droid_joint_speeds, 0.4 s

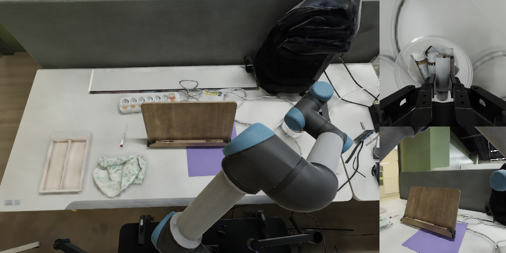R joints -229 -47 81 -128 -95 50, 564 -481 76, -2 -10 -99, -99 17 0, 22. Camera 152 40 1021, 41 -2 -91, -4 -100 0

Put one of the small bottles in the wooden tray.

[0.00, -0.15, -0.13, 0.30, 0.02, 0.00, 1.00]
